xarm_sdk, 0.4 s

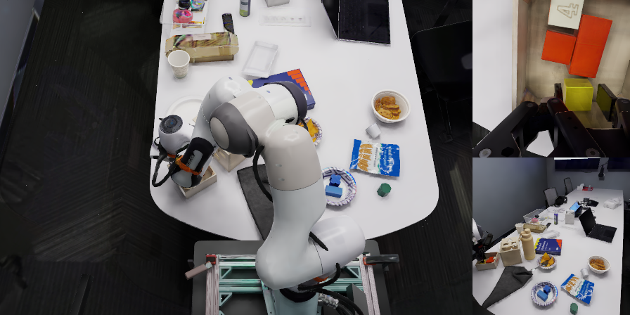R 387 353 47, -1 -1 -100, -79 -61 1, 41. Camera -234 173 1378, 46 -1 -89, 0 -100 1
arm.set_servo_cartesian([387.3, 353.1, 47.5, 179.4, -0.2, -52.7])
arm.set_gripper_position(398)

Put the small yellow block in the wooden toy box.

arm.set_servo_cartesian([385.8, 355.2, 28.6, 180.5, -0.1, -52.6])
arm.set_gripper_position(396)
